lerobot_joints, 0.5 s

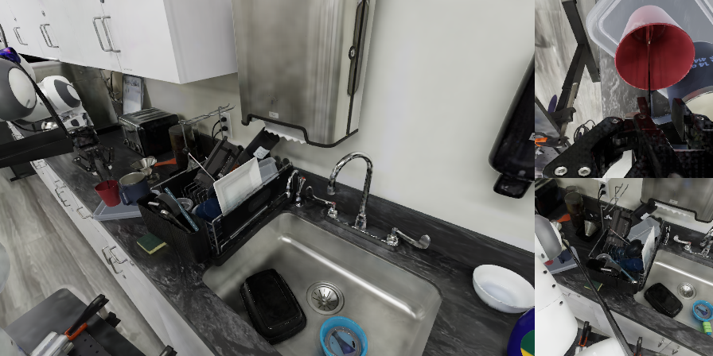R joints 46 48 5 -68 -15 93 152, 469 454 152, -9 -43 -90, 98 -17 -1, 28. Camera 77 -478 605, 73 46 -51, 51 -86 -4
{"j1.pos": 46.1, "j2.pos": 48.2, "j3.pos": 4.6, "j4.pos": -67.9, "j5.pos": -15.4, "j6.pos": 92.5, "j7.pos": 152.0, "grip.pos": 32}

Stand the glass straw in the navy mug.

{"j1.pos": 43.6, "j2.pos": 36.2, "j3.pos": 4.6, "j4.pos": -74.7, "j5.pos": -20.2, "j6.pos": 82.5, "j7.pos": 113.3, "grip.pos": 32}
